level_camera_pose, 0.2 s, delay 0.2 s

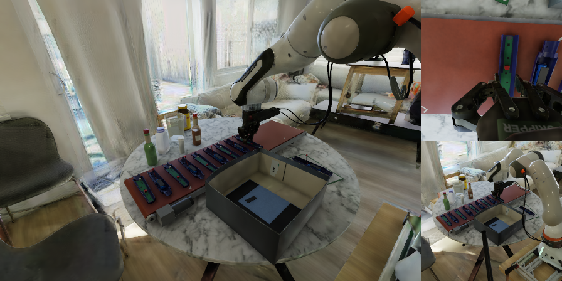R 172 446 838, -2 100 1, -78 0 -63, 35. Camera 510, -1 46 89, 100 3 0
R543612459498600501422500437035

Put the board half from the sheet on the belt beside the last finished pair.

R542611460500600500421500439000
